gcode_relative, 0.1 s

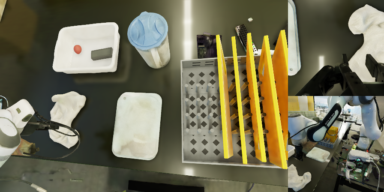R 501 373 217, 5 -5 -100, -3 100 -5, 37. Camera 453 -195 906, 25 24 -94, 6 -97 -24

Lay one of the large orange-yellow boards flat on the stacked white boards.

G91 G1 X4.0 Y-28.1 Z7.0 A-0.6 B-0.7 C0.0 S35.4
